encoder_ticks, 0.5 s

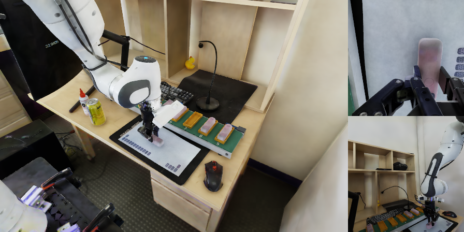R joints -5 22 -1 -136 2 158 -97, 497 -59 40, -1 0 -100, -100 3 1, 30. Camera 86 -468 632, 62 45 -64, 58 -81 -1
1989,2297,2031,501,2069,3843,939,30

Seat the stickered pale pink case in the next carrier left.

2108,2275,1988,596,2090,3725,1296,0
